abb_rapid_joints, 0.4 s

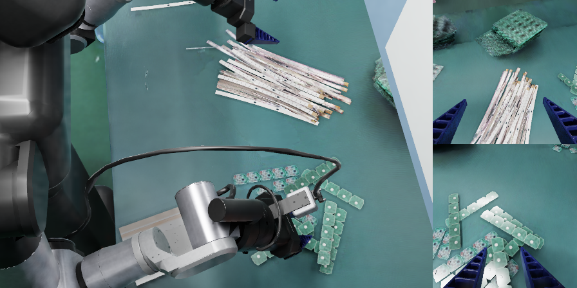R joints -6 -10 7 -116 -10 66 -90, 445 -172 97, 71 17 -68, 23 -97 0, 45. L joints -8 10 7 -137 14 83 92, 442 220 235, 81 -12 -58, -16 -99 -2, 103. Camera 238 -471 1138, 5 43 -90, 99 -12 0
T_ROB_R: MoveAbsJ [-6.4,-10.1,7.5,-115.7,-9.9,65.6,-90.2], vmax, fine, tool0;
T_ROB_R: g_MoveTo 45.4;
T_ROB_L: MoveAbsJ [-8.4,9.8,6.5,-137.3,14.2,82.9,92.4], vmax, fine, tool0;
T_ROB_L: g_MoveTo 103.4;

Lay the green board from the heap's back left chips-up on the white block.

T_ROB_R: MoveAbsJ [-25.9,-7.2,16.7,-96.5,-10.0,78.2,-87.9], vmax, fine, tool0;
T_ROB_R: g_MoveTo 37.5;
